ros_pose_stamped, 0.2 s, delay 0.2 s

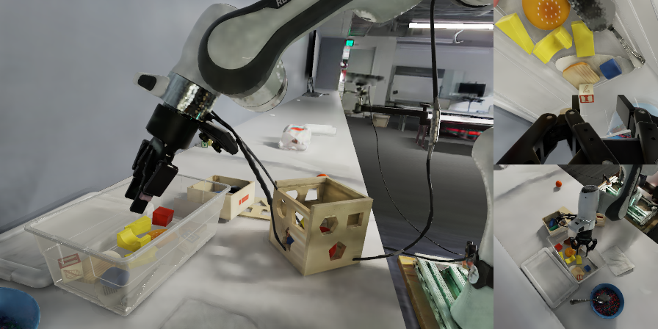R 660 189 137, 35 28 -90, -70 71 -5, 48. Camera 365 607 357, 23 -93 -29, -96 -26 8
pose: {position: {x: 0.6595, y: 0.1887, z: 0.1368}, orientation: {x: -0.376, y: 0.898, z: 0.062, w: 0.219}}
gripper: {position: 0.0477}

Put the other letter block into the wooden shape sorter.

pose: {position: {x: 0.6997, y: 0.2218, z: 0.1001}, orientation: {x: -0.400, y: 0.884, z: 0.087, w: 0.224}}
